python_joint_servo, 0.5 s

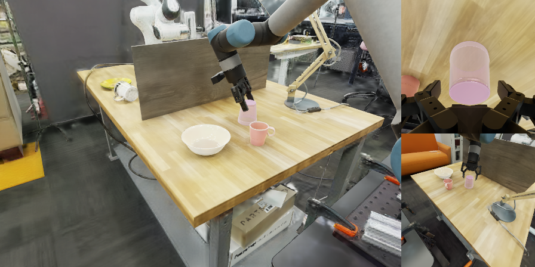R joints -193 -46 81 -104 -109 -40, 623 -86 72, -40 -23 -89, 50 -87 0, 85. Camera 26 574 441, 71 -51 -49, -59 -81 -2
arm.servo_j([-3.368, -0.800, 1.409, -1.809, -1.894, -0.690])
arm.gripper.move(0.085)

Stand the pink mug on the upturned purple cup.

arm.servo_j([-3.437, -0.966, 1.606, -2.065, -1.720, -0.808])
